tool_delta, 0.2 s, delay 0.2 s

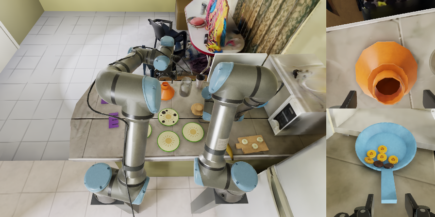R 503 949 712, 80 57 20, 30 -8 -95, 46. L 27 883 832, 0 100 0, 99 0 -15, 87. Camera 997, 1 82 57, 100 -1 0

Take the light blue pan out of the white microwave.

R499500516500500500499 L500500500500500500500
